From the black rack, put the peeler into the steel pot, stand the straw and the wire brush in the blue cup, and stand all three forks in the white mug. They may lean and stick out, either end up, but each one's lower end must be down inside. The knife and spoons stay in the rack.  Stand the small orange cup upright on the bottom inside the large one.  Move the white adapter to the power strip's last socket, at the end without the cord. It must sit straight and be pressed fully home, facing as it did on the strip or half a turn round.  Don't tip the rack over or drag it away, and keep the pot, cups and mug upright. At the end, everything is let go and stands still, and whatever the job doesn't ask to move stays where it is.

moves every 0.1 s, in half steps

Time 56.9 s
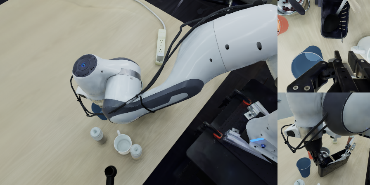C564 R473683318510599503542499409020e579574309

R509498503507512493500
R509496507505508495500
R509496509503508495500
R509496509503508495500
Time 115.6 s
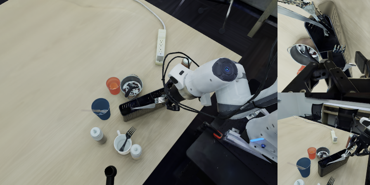C564 R526684332465592518501519402044e623547303

R460566514492504503500e421534617
R456576517492504503500e408544617
R462570514492502501500e419540595
R465558509492502499500e432534571
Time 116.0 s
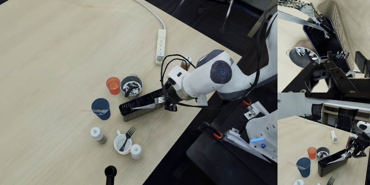C564 R524690334464592517500518402044e617550313

R466542505494500499500
R469524499
R473514496
R477510497
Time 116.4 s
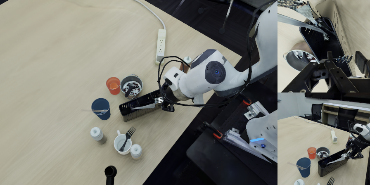C564 R522693334464592516500517401044e613552317

R480508499498500500460
R484510500498500500460
R490510501498500500460
R494508501500500500469
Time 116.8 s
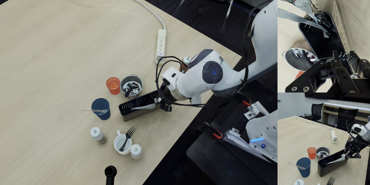C564 R520694334464592515500516401026e612552318

R498506498500500500475
R500506498500500498475
R500506498500500498475
R500506498
R500506498
R500506498
R500506498
R505480493
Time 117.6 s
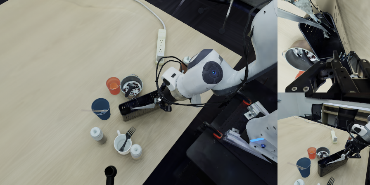C564 R520694334464592516499516401026e612552318

R513464494
R515448490
R527438494
R545436501506496499490
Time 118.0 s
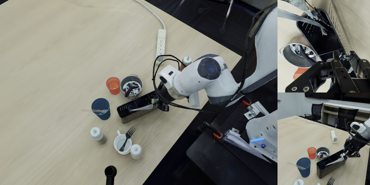C564 R517689332464593512498512401026e615550314

R567412502508496499490
R587388501510496499490
R601362497508496499490e707472386
R588380493506494499490e687480413
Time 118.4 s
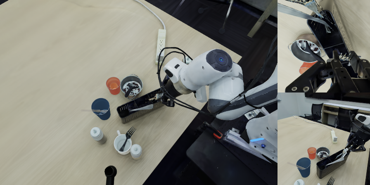C564 R522677333465593514498515401026e627547302

R592374490504496501490
R559380491495500493490
R527374492485504484490
R490380461479508479490
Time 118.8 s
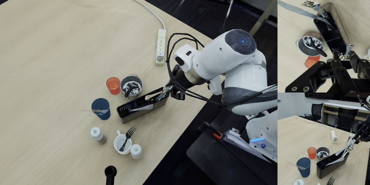C564 R527660332469594513496513401026e646546295

R461390431474508478490
R448426413472508478490
R444458407474510478490
R442482412475510480490
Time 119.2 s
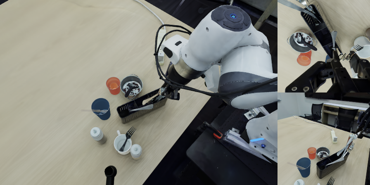C564 R520646322478597505493503400026e646546296

R439498414475510480490
R439506414474510478490
R439508416474510478490
R435514419475510480490
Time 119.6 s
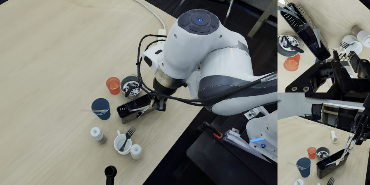C564 R512647311487599497488495401026e634546298

R432520421475510480490
R432526425475510480490
R431536433475508480490
R433542445475508480490
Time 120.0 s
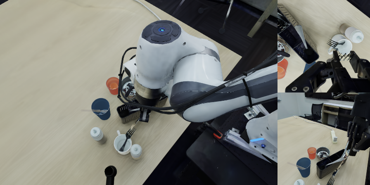C564 R502651302494599489482488402026e620548301

R439542455477508481490
R448536461477508483490
R465518469482504489490
R474512474484504490490
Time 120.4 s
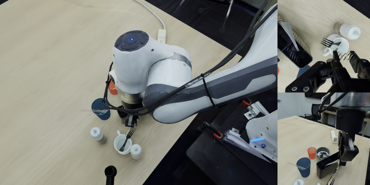C564 R494659299500598483478483404026e607552304

R480506477485504492490
R484504476485504492490
R487504478487502494490
R489504479487502494490
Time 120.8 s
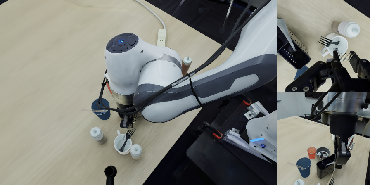C564 R491661298502598480476481405026e602555306

R489502479487502494490
R491502479487502494490
R491500479487502494490
R495496481487502494490
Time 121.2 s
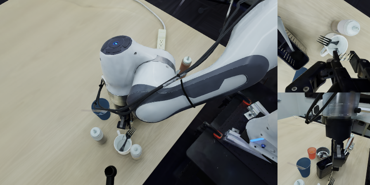C564 R489664298504598478475480405026e599556306

R499492482489502496490
R501488482490502498490
R504486483490502498490
R506484483490500498490
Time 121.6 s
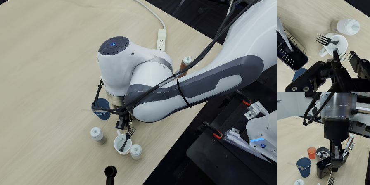C564 R489664297505597477474479406026e598557307

R506484483490500498490
R506486487492500499490
R505490493
R506494499
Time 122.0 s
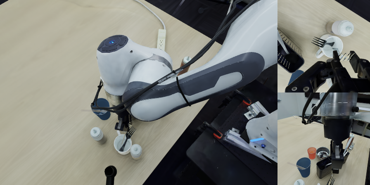C564 R489663295505596474473476407026e598557307

R506496501
R505498503
R504498501
R504498501
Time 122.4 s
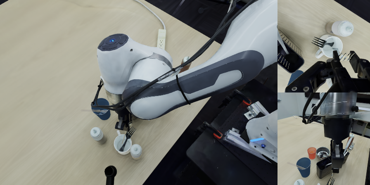C564 R489663296505596473474476407026e598557307

R504498499
R504498499
R504500499
R504502501
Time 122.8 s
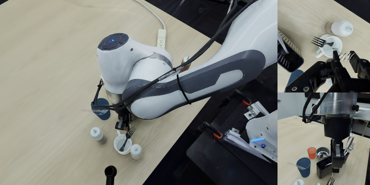C564 R489662295505596473474475407026e598557307

R504502501
R504502501
R496532501
R488560502
R480576503
R468594505
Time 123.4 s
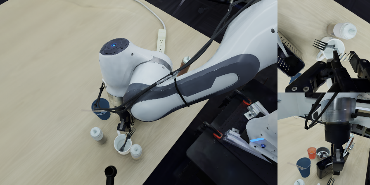C564 R490667296506596473474476407026e597558308

R462606504
R460600504
R464598501
R465592499
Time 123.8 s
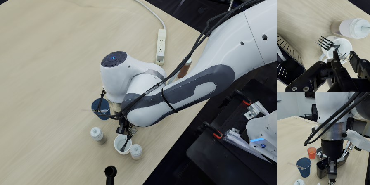C564 R488681296506596472473475407026e591562309

R469566497
R471542496
R473522496
R473512496
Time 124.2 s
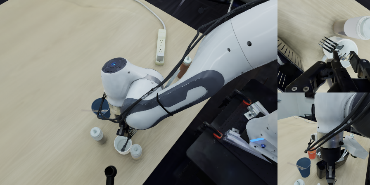C564 R488686296507596472473475407026e588565310

R473508498505498503517
R473510498505498503517
R478512499504498501517
R484512502504500501510
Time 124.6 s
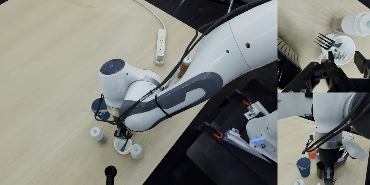C564 R485686295505596472475475407042e587565310

R491512507
R497508509
R501502506
R503498504
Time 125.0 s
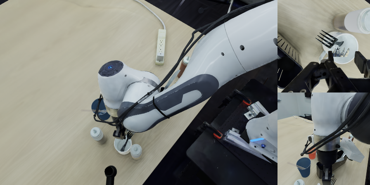C564 R484688296505596474475476406043e585567310

R502496500
R502496500
R504496499
R503466508
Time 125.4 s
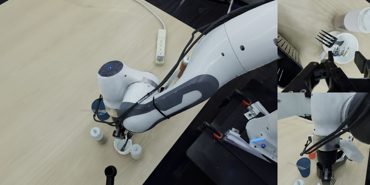C564 R484688296505596474474476406043e586566310

R502434516
R528416540498512502500
R560406562497522507500
R588422572497528507484
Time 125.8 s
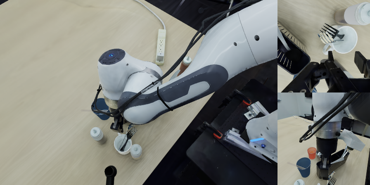C564 R484678302501597475469476408041e591562310

R607440569493530507484
R610458558493530509487
R609472550494528511500
R606478549496526513500
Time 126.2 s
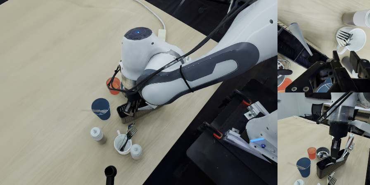C564 R495672313494596474456474414026e604554309

R604480549496526513500
R605482551496524513500
R607482553496524513500
R605484553496524515500
